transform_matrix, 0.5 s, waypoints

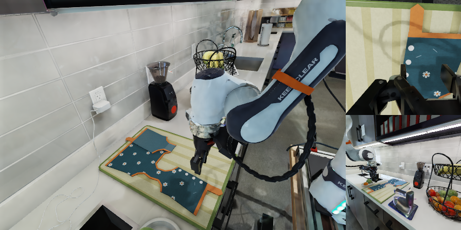R 432 153 120, 5 0 -100, 2 100 0, 52. Camera 301 537 603, 43 -72 -54, -88 -47 -7
matrix: -0.999 0.019 0.051 0.432 0.018 1.000 -0.002 0.153 -0.051 -0.001 -0.999 0.120; gripper: 0.052

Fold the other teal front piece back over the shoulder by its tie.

matrix: -0.994 0.038 0.105 0.367 0.038 0.999 -0.002 0.149 -0.105 0.002 -0.995 0.124
